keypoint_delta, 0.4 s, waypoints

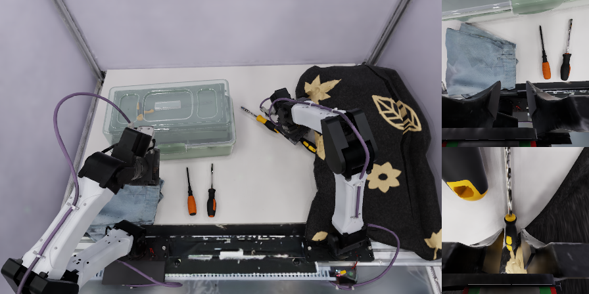R 261 922 568, 29 91 31, 67 -42 61, 32. L -244 769 350, 0 87 50, 100 3 -5, 45. Camera 948, -3 86 50, 100 4 0

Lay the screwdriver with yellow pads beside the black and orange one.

R499504500498498505492503501 L438489510538489496533493525
